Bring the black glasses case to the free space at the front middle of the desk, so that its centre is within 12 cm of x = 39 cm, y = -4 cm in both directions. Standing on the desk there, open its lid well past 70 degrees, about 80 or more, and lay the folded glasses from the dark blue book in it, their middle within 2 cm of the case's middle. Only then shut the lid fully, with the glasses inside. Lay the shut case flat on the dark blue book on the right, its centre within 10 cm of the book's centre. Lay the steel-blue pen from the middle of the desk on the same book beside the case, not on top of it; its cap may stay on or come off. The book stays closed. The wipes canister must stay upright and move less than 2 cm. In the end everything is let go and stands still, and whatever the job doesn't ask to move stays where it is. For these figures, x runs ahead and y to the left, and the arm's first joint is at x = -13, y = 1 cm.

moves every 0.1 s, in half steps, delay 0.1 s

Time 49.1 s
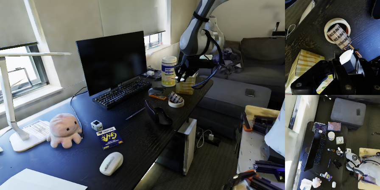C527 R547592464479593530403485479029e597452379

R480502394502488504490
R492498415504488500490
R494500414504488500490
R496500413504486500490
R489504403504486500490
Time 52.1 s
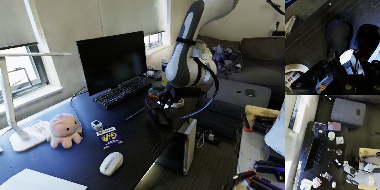C527 R521610426473593524407481468029e581460383

R509498496
R503498496
R499496498
R497496499
R498496501
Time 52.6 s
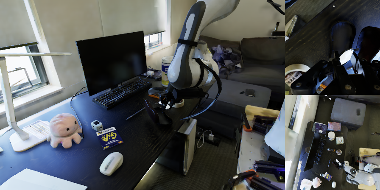C527 R522610426473593525407482467029e581460384

R499496503
R501496502
R501496502
hold
hold
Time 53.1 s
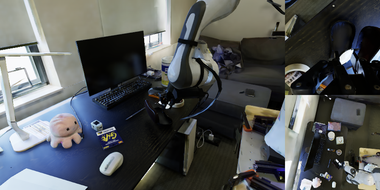C527 R522610426473593525408482467029e581460384

hold
hold
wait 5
R493518499496498502490
R488536497494496505490
R488554497492496506490
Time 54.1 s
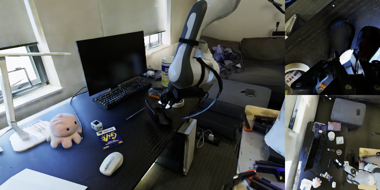C527 R522610426472593524408481465029e582460385

R489568501492498506490
R487572502495500504490
R483568502
R477560502
R476552505500504504490
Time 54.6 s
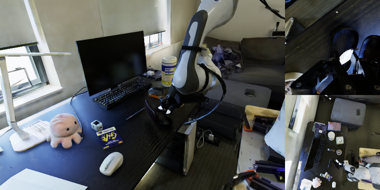C527 R522619424470593519410479463029e581465394

R479538508
R482528509
R485522510
R486518511
R487516511502504504514
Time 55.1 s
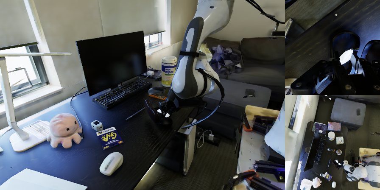C527 R521622424470593520410478463029e579469398

R488516508501502502511
R494512505498502501511
R497508504
R499502503
hold
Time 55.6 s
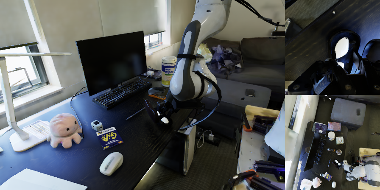C527 R520624425469593520409477464039e578471400

hold
R504498498
R504498498
R504498498
R504498498
R504476500
R506456499
R507428501503500496505
R511406499505502493505
R510400497514508484516
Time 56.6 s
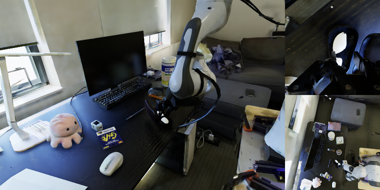C527 R519619428469593521409477465045e578468394

R505400493524510477512
R505430482522508476522e436466253
R495442480521508479513e437490260
R480440490520506486512e447502268
R477444498522508485500e446524253
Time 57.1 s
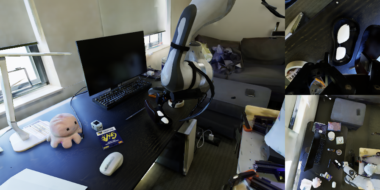C527 R523611427481594530406492467069e573461371

R465432506525508488500e458536249
R460438508522506491500e468536287
R456442510522504496500e476534323
R453448509520504499500e484530361
R461462506514504502500
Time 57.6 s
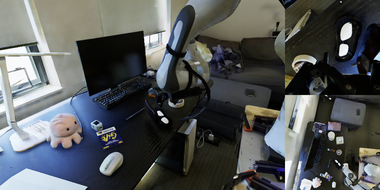C527 R522606427487593536405499469069e569462350

R478484504507504501500
R493498508
R497500508
R493500503
R490502498
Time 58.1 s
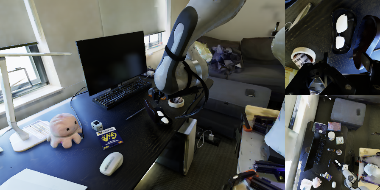C527 R520603428488591541405501470069e568464341

R491502495
R494502496
hold
hold
hold
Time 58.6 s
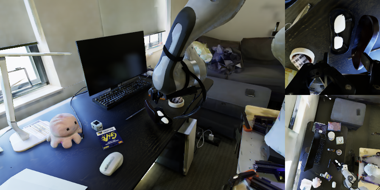C527 R518603428488591540404500470069e568465340

hold
hold
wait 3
R477502502500498500507
R454504507500498500507
R429512514500498500516
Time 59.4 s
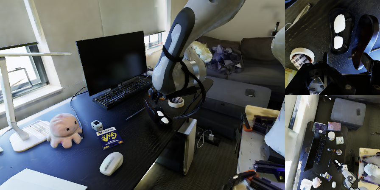C527 R517603428487591540405500470077e566467339

R413520522502500499510
R430522525504502498507
R461548526
R491572522503504496500
R525570524
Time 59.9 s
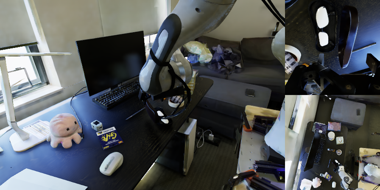C527 R506606429486591539405499469086e561472338

R544552532
R559526534
R562508532
R562504523
R559502516
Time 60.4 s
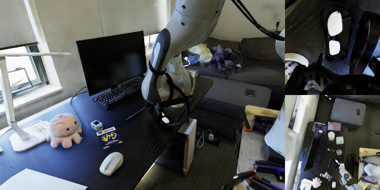C527 R515617435490591540404502471086e556475352

R549498510
R538496506
R530496501502496504500
R521496498504494503500
R516496497504494503500
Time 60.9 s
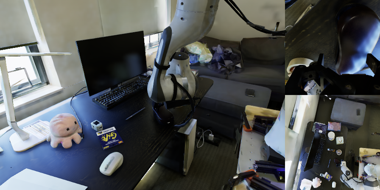C527 R523621437490591539404501472086e558473369

R512496497504496503500
R511496495e513492518
R513502496
R516508497
R516510497
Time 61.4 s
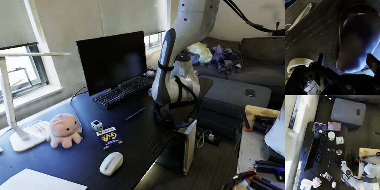C527 R523622438488591540405501470086e559473373

R518510496
R518510496
R518510496
R518510496
R518510496
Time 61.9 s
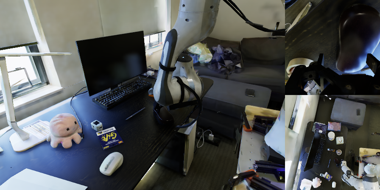C527 R523622438488591540405500470086e560473374

R518510496
R518510496
R518510496
R518510496
R518510496
R518510496
R518510496
R518510496
R514490491
R512470488
R498462468505502502500
R481458447512504505500
R468476444514502506500
R467496456516502506500e473520444
R480520490513502505500e467534478
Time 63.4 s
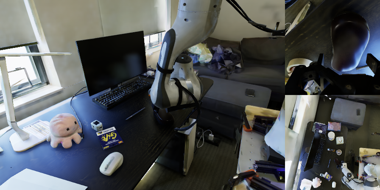C527 R519619430487589544404500471086e557474367

R491538518511504504500
R492550537510502502500
R487554546508502503500
R483548542506502504500
R478540533504500505500
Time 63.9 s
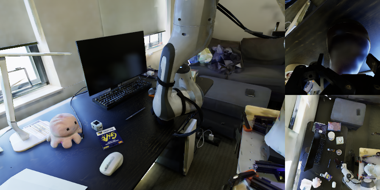C527 R520627434489588547404502473086e552480366

R478524519505500506500
R480510510505498506500
R481502502503498507500
R482496500503498507500
R484494499503498505468e500500500
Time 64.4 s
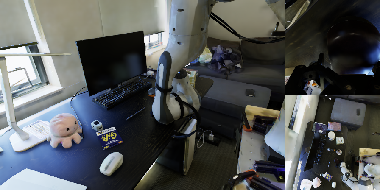C527 R519631436489588547404502473086e550484369

R485494501503498505468e500500500
R489496501503500505472
R498496501504500503482
R504498500502500499489
R506498499500500500489
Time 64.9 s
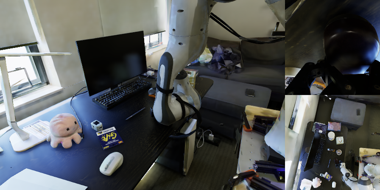C527 R516630436486587548404500473066e550484370

R506498499500500500489
R506498499
R506498499
R504500500
hold
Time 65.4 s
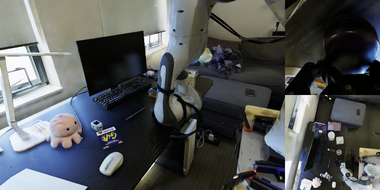C527 R517630436486586548404500473066e550484369

R502484499
R502470499
R502450499
R497430495
R495438489e530448452
R494454483e525458461
R495472480493498499490
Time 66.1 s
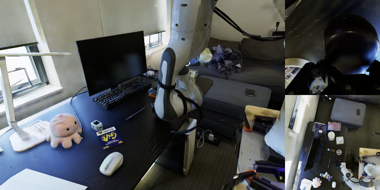C527 R518623438486585551404501473066e551481366

R496484482493500499490
R496490487
R494490487
R492490488
R494490492
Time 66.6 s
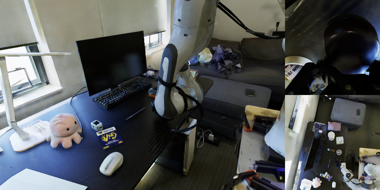C527 R518622437487586549404501473066e553479363

R497494495
hold
hold
hold
hold
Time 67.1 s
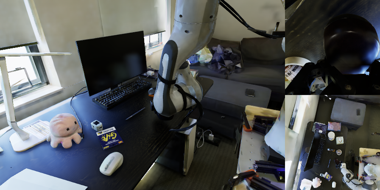C527 R517621436487587548403500474066e554477363

hold
hold
hold
hold
R500466504
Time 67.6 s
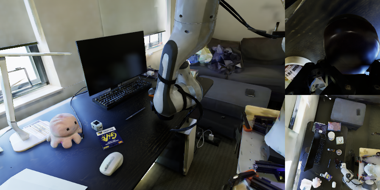C527 R517621436487587548404500473066e555476361

R502430508
R513396527
R524374540499502503490
R539394552
R551420560
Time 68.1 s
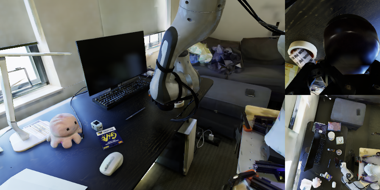C527 R520606443488586550403501474066e559471356

R556448564496502502490
R542468551
R539472557498502501490
R535472563
R540470574
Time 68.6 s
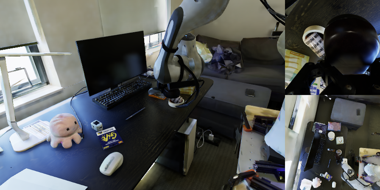C527 R528599453489586549403501477066e566465359

R532476562498500501490
R531472565
R526470567
R530468579499500503490
R522472567
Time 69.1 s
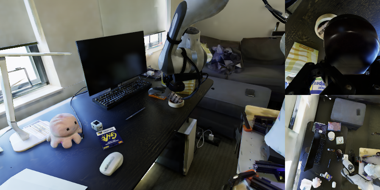C527 R538596466491587549402501479066e570462367

R522470574
R524470577
R530468585501500502490
R522472572
R522472574
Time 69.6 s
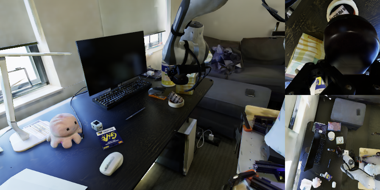C527 R545592477492587549402501481066e574461373

R524470577
R531468587501500502490
R523472571
R523472575
R524474577501500502490
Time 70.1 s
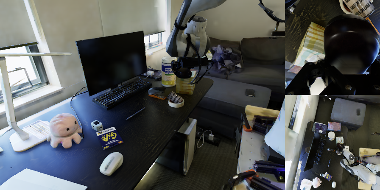C527 R552588490492587549401500483066e577460379

R529472588
R523478575
R525482579
R528486584502500499490
R532488593
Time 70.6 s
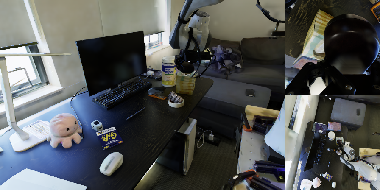C527 R559584501491587549401499485066e580461385

R526494581
R527500587502500495490
R529506592
R532510602502502495490e497540568
R528512589e498536561
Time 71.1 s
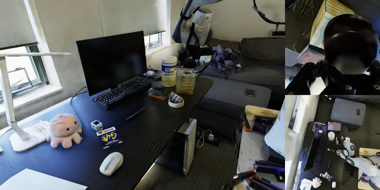C527 R565581514491587549401498486066e582463391

R529518592
R528520595
R529522606501502497490
R523522589
R526526594
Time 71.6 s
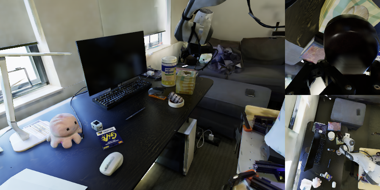C527 R571582526492587549401498487066e583467399

R525532597502502495490
R529536606
R523534589
R523540593
R522542596
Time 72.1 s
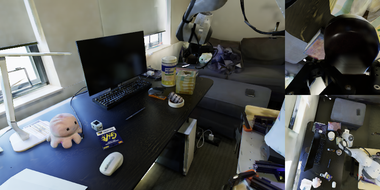C527 R578585540494587549401499489066e583475409

R527546605501500497490
R521540590
R523544593
R523546598501502497490
R527548605
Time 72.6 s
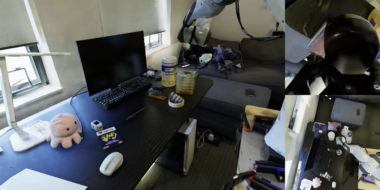C527 R582589551494587549401500489066e584484417

R521544590e523586562
R525548592
R527552596
R528554604500506500490
R522548587
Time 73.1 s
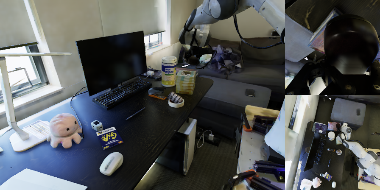C527 R587594566494587549401500489066e588497426

R517566581
R512582574
R507574561
R504584554
R503588547
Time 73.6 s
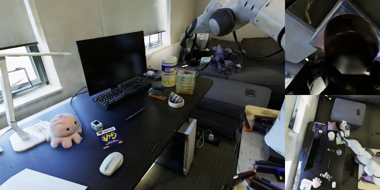C527 R590603575495587549401500490066e592512432

R500584538
R501580530
R502568523
R502556519
R503546516
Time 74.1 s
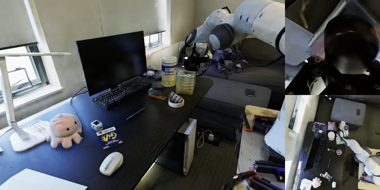C527 R589614578495587549401500489066e595524435

R504540513
R505532511
R506528508
R505524506500504500518
R505520506500504500518
